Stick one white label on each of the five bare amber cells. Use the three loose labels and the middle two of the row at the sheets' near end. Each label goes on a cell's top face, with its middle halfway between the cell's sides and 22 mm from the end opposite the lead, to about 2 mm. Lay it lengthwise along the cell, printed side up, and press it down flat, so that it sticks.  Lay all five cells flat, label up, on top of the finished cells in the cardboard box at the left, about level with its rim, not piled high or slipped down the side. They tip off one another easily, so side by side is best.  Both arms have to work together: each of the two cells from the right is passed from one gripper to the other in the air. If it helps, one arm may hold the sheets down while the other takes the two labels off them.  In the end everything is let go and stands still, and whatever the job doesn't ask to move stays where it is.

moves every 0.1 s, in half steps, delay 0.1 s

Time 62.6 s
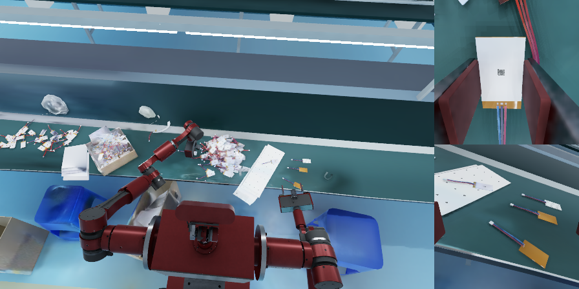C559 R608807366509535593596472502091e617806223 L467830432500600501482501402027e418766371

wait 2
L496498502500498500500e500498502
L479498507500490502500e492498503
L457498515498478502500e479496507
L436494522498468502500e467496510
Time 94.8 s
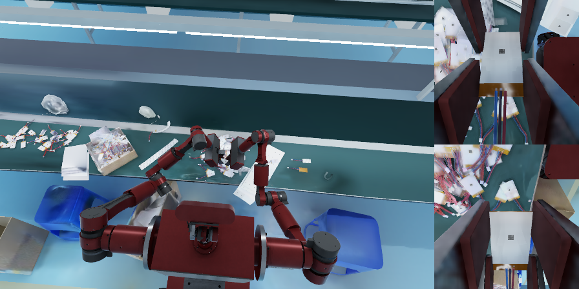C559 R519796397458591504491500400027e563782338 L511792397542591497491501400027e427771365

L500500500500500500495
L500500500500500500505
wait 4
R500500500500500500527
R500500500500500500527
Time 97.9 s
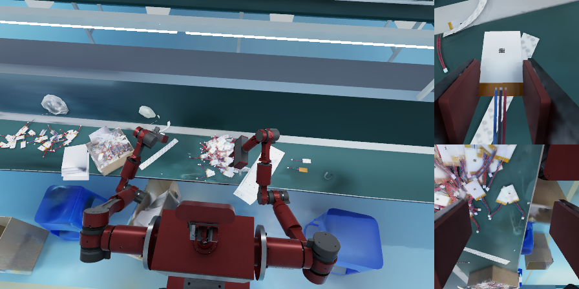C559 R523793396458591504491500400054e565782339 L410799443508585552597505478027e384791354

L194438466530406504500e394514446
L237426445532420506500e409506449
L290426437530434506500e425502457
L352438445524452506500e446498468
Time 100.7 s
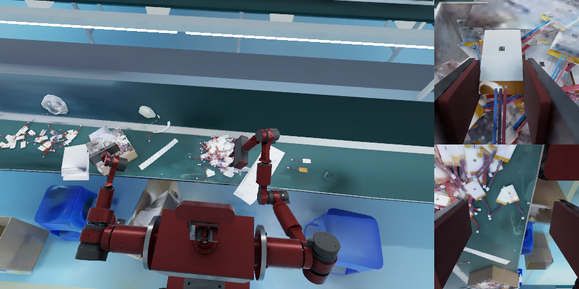C559 R523793396458591504491500400054e565782339 L332812429453563562580501560032e361808318

hold
hold
hold
hold
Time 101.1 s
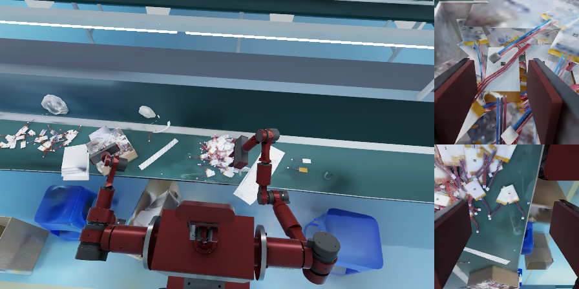C559 R523793396458591504491500400054e565782339 L332812429453563562580501560034e361808318

hold
L500490500
L500480500
L500474500500500500508
L500472500500500500508
L500472500
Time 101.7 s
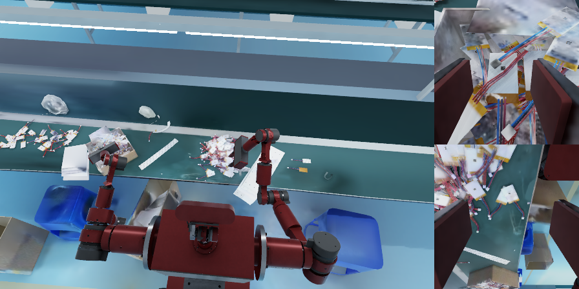C559 R523793396458591504491500400054e565782339 L332809429454564561580500560041e361807319

L500484500
L500496502
hold
hold
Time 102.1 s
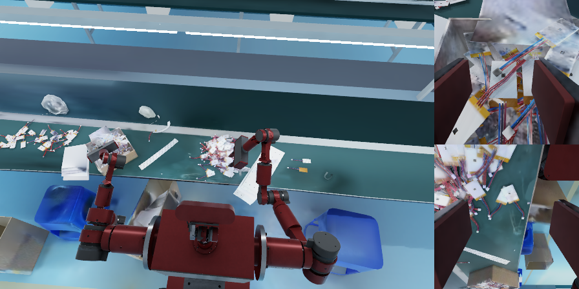C559 R523793396458591504491500400054e565782339 L332806429454564562580500560041e360806321

hold
Re500500500
R500502500502496498500e500502498
R502506498504490498500e502504498
R504508494506486498500e504506496
R505510492508482497500e506508496
R507512492508478495500e506508496
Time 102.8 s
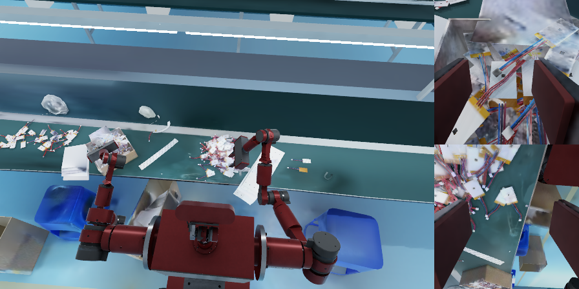C559 R524794396458591504499504400054e566782339 L332806429454564562580500560041e360806321

R509514491510474495500e506508496
R507516488510470495500e508510495
R509518489512466495500e510510495
R511518487512464495500e511514493
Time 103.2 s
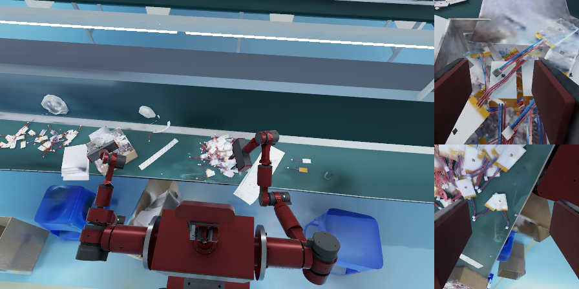C559 R526797394461592503521512403054e567784338 L332806429454564562580500560041e360806321

R511522485513462493500e513514493
R511522483515458493500e513514491
R511524481515456493500e513516491
R511524481513454493500e513514491
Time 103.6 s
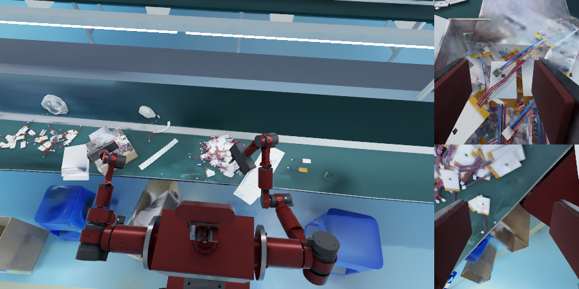C559 R528801390465594502550520416054e570787336 L332806429454564562580500560041e360806321

R512526479513452493500e515514491
R514526479512450495500e515516489
R514526477512448495500e515516489
R514526477513448493500e515516487
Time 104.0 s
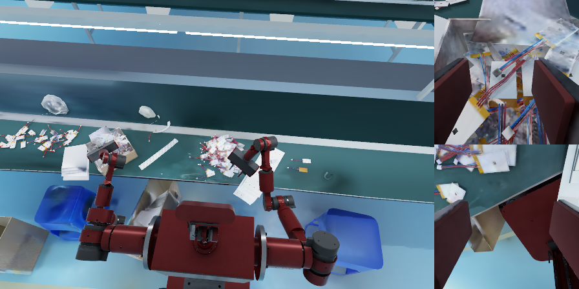C559 R531807386469595498579525443054e573791334 L332806429454564562580500560041e360806321

R514528477513448493500e515516487
R514528475510448495500e517516487
R514528473508448495500e517516487
R514526473508448497500e515514487
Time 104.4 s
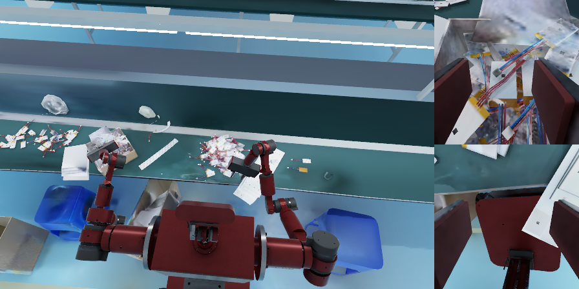C559 R533813380475597496595524482054e576794331 L332806429454564562580500560041e360806321

R514526475508448497500e515514487
R514526475506448496500e515514487
R512524473506450496500e515512489
R512524473506452496500e515514487
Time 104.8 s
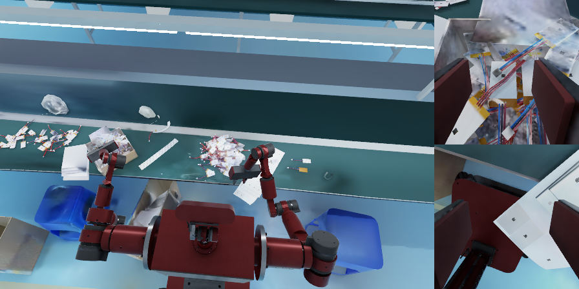C559 R536818375480598492595521523054e579797329 L332806429454564562580500560041e360806321

R512522475504454498500e513512487
R512520477502458498500e511510489
R512520477502460498500e511510489
R510520479502462498500e511510489
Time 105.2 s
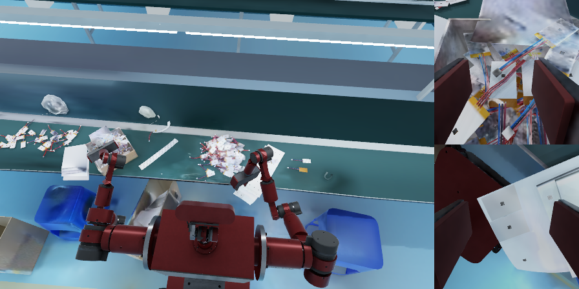C559 R538823369485598489582519554054e582800326 L332806429454564562580500560041e360806321

R509518481502464500500e511508491
R509514483500468500500e511508491
R509512485500474498500e509506493
R507510486502478500500e507506492
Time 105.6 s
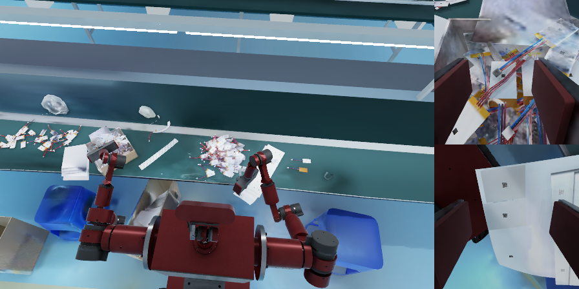C559 R540826365488598487565518574054e584801324 L332806429454564562580500560041e360806321

R505508488500482500500e506506494
R503506492500488500500e504502496
R502504496500492500500e502502498
Re500500498
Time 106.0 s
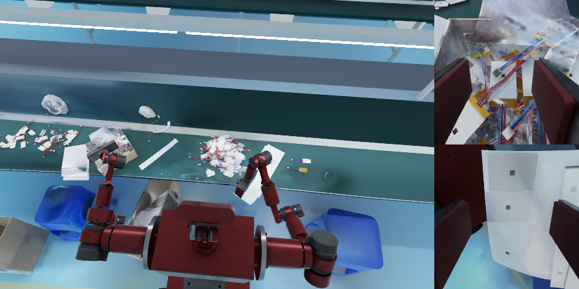C559 R541828363490598486556517581054e585802323 L332806429454564562580500560041e360806321

hold
hold
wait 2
R500504498
R500506498
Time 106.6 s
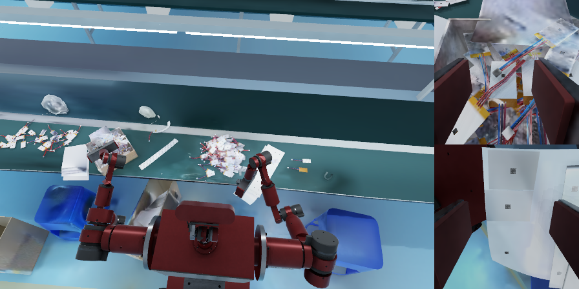C559 R541828363490598486556517581054e585802323 L332806429454564562580500560041e360806321

R502508498500502500500
R502506498
R500506498
hold
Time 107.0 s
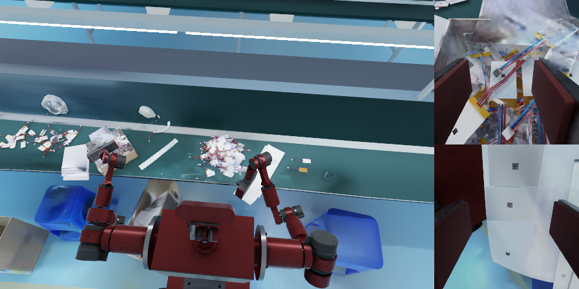C559 R542829362490598485556518581054e586803322 L332806429454564562580500560041e360806321

R500502500
R500504500
R500506500
R500506500
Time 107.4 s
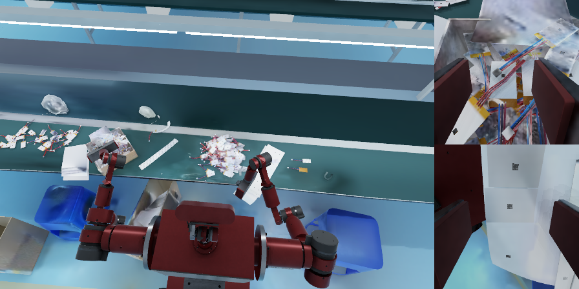C559 R542830362490598486556518581054e586803322 L332806429454564562580500560041e360806321

R500506500
R498506500
R498506498
R500504498
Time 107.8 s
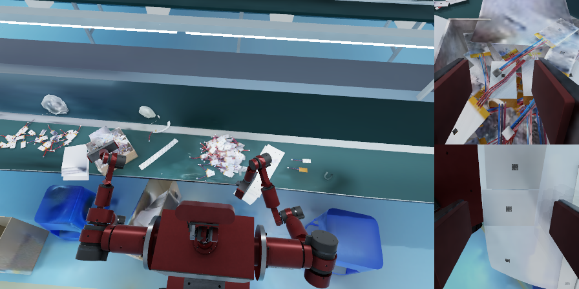C559 R542831362490598485556518581054e586804321 L332806429454564562580500560041e360806321

R500504500
hold
hold
hold
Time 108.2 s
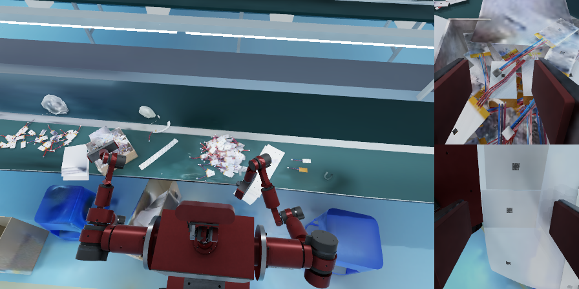C559 R541832362490598485556518581054e586804320 L332806429454564562580500560041e360806321

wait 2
R498508500
R498514502
R500508502
R500506500
R500508498
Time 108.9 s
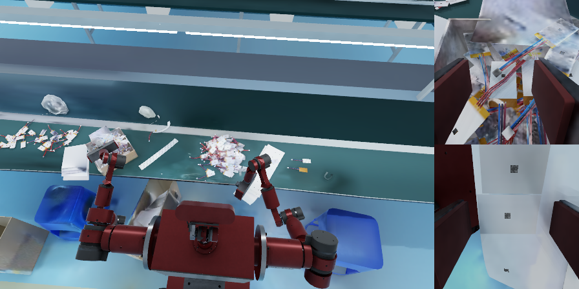C559 R541834362490598486556518581054e586805320 L332806429454564562580500560041e360806321

R500504500500502500484
R500500500500502500484
R500500500500500500495
hold
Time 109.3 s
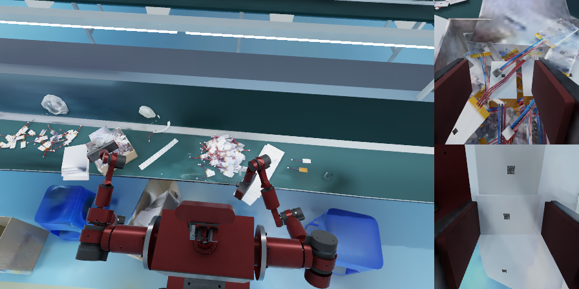C559 R541835362490598486556518581041e586805319 L332806429454564562580500560041e360806321

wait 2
R500496500500500500506
R500490502
R500488502
R502488502
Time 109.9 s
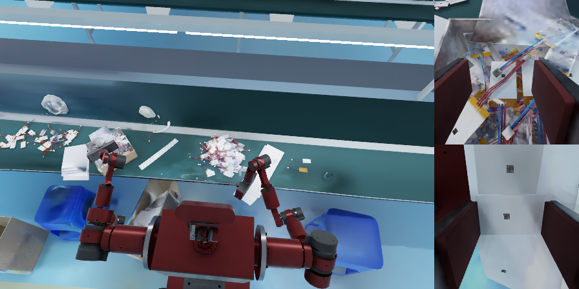C559 R542834362490598486557517581041e586805320 L332806429454564562580500560041e360806321

R502482502
R502476504
R502480504
R502492502
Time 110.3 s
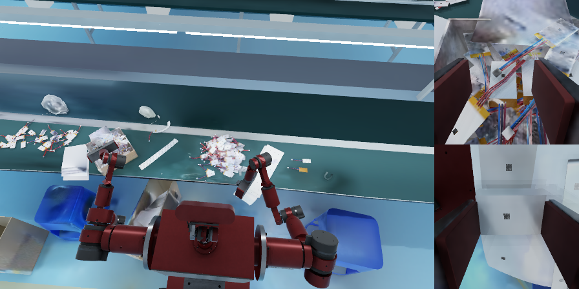C559 R542830363490598486557517581041e586803322 L332806429454564562580500560041e360806321

hold
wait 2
R544492533500516496500e525490516
R626474589501546490500e571466545
R643466597501552488500e579460548
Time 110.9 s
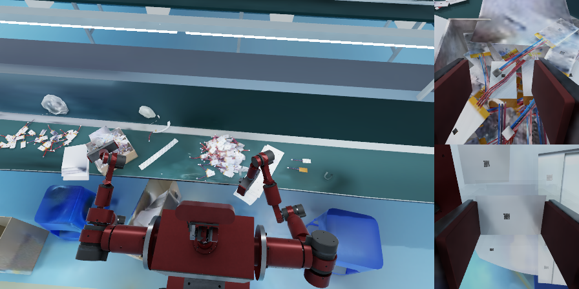C559 R549828368491599487565516574041e589801324 L332806429454564562580500560041e360806321

R571480547500524494500e538478523
R513494509
hold
hold
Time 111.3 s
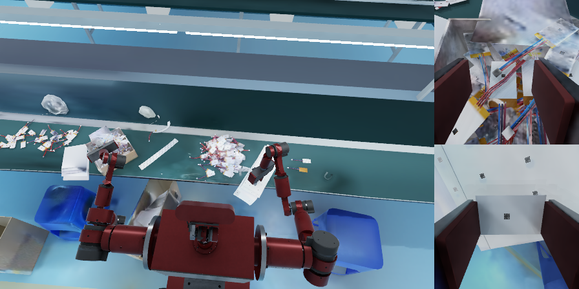C559 R564824378492599489578513562041e599796330 L332806429454564562580500560041e360806321

hold
R529506518500512498500e518498501
R608520562502538494500e562488504
R705530599505568490500e608474506
R777526602507586486500e636460500
R803516578509586487500e639452492
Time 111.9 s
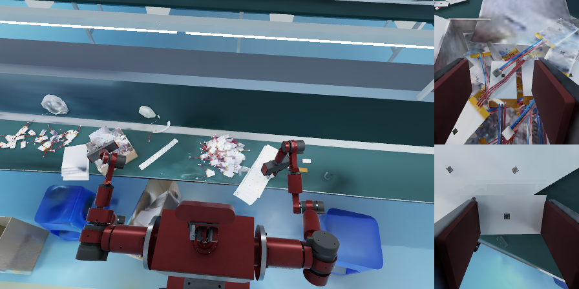C559 R594829392494600493595508530041e613793331 L332806429454564562580500560041e360806321

R770504543509572489500e617454484
R675498515507546492500e573468487
R570498503502518496500e529488492
R512498499
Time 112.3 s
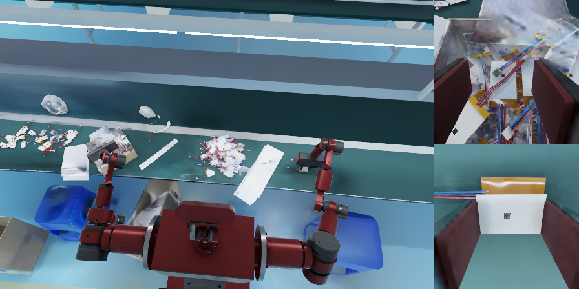C559 R641830401500600500599500486041e634785329 L332806429454564562580500560041e360806321

R500498500
hold
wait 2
R500504502
R500506504
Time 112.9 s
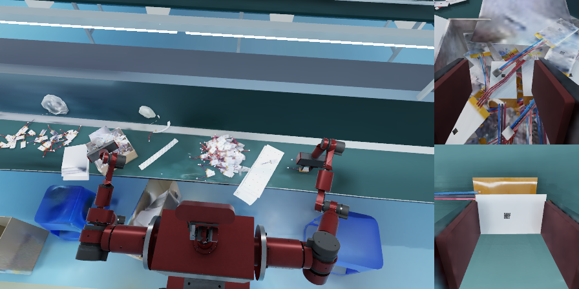C559 R642830401500600500599500485041e635784329 L332806429454564562580500560041e360806321

R500504504
R502504504
R502504504
R500504504
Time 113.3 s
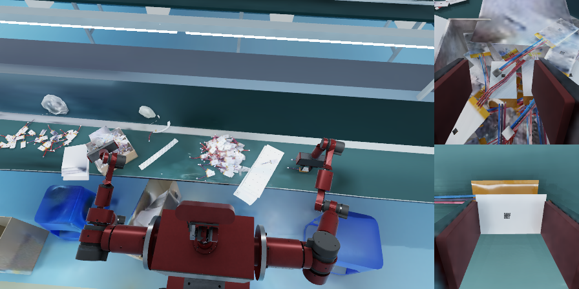C559 R642831402500600500599500485041e634784329 L332806429454564562580500560041e360806321

R500502504
R500504502
R500506500
R500506500
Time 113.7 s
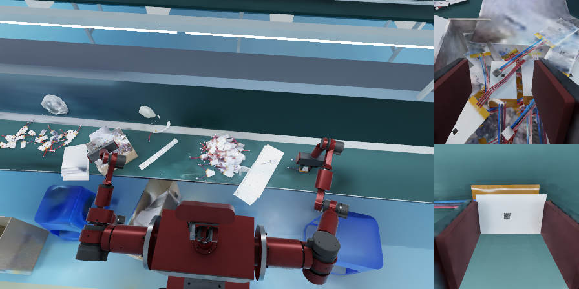C559 R642832402500600500599500485041e634784329 L332806429454564562580500560041e360806321

R500504500
R500504500
R500506500
Re490506499
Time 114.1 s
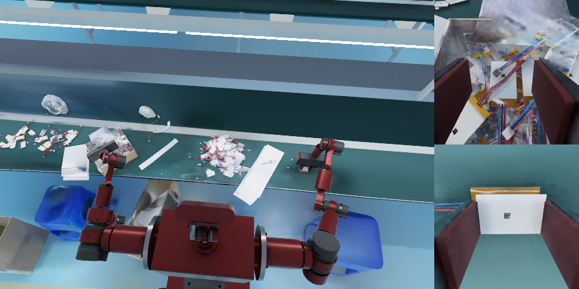C559 R642832403500600500599500485041e634784329 L332806429454564562580500560041e360806321

Re490506501
hold
hold
hold
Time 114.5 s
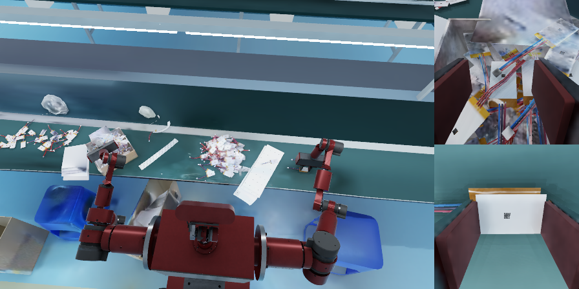C559 R642833403500600500599500485041e633785329 L332806429454564562580500560041e360806321

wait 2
R500504502
R502506502
R500508502
R500508500
R500506500
